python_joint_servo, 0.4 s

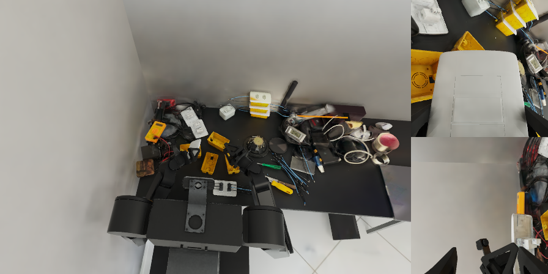R joints -3 20 11 -117 -111 -21 30, 404 -95 226, 65 76 4, 6 0 -100, 54. L joints 4 -10 -20 117 52 30 -46, 413 65 145, 71 -56 -41, -11 -68 73, 80. Camera -173 -35 1221, 53 3 -85, 7 -100 1
right.servo_j([-0.050, 0.346, 0.191, -2.040, -1.938, -0.374, 0.524])
right.gripper.move(0.054)
left.servo_j([0.065, -0.173, -0.344, 2.047, 0.910, 0.520, -0.810])
left.gripper.move(0.080)

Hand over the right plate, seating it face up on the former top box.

right.servo_j([-0.047, 0.345, 0.186, -2.048, -1.945, -0.389, 0.523])
right.gripper.move(0.055)
left.servo_j([0.055, -0.194, -0.608, 2.118, 0.537, 0.658, -0.900])
left.gripper.move(0.065)
